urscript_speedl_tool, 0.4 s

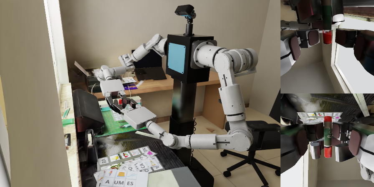R -130 547 1185, 34 44 -83, 93 -2 37, 24. L -140 486 1197, -64 -18 75, -76 -3 -65, 25. Camera 711, 0 34 94, 100 0 0

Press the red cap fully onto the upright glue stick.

speedl(in_tool([0.000, 0.000, 0.000, 0.00, 0.00, 0.00]), a=5) # right
rq_move(195) # right
speedl(in_tool([0.000, 0.000, 0.000, 0.00, 0.00, 0.00]), a=5) # left
rq_move(192) # left
